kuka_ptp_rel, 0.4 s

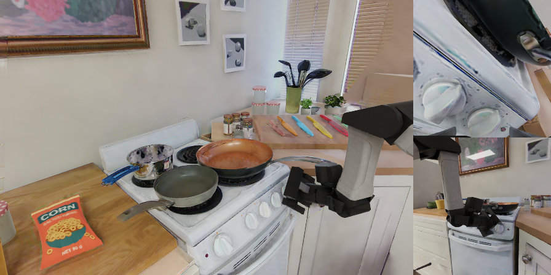R joints -28 151 65 68 -17 -54, 495 -244 -50, 94 -16 -30, 11 -69 72, 74. Camera 150 441 438, 71 -62 -34, -68 -73 -7

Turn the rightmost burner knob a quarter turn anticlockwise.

PTP_REL {A1 -0.12, A2 -0.23, A3 -0.09, A4 -0.54, A5 -0.33, A6 -0.05}
GRIP(28.8)
